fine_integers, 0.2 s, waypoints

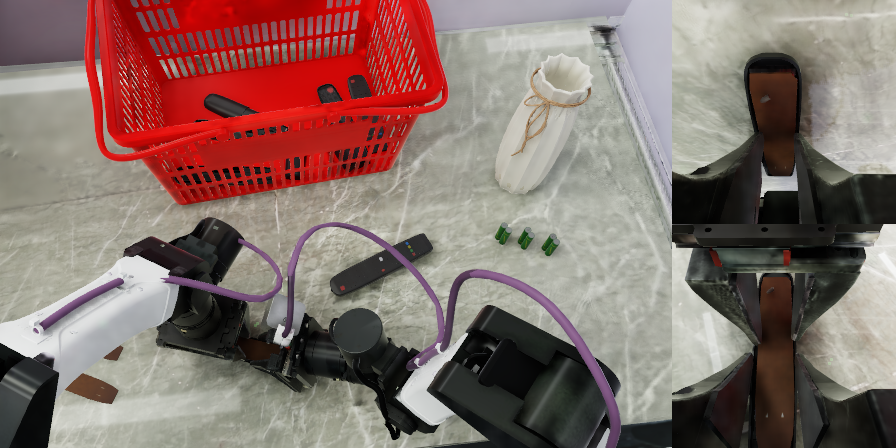R 241 105 18, 24 93 -26, 97 -25 0, 35. L 251 139 19, 0 -1 -100, 97 -24 0, 28. Camera 14 0 870, 44 0 -90, -1 -100 0
24142,10510,1782,-16075,-12527,-12270,3468,25059,13871,1936,24727,19299,-46,2796

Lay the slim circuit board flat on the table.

24146,10503,1803,-16075,-12527,-12270,6588,25053,13874,1929,24727,19300,-47,2256
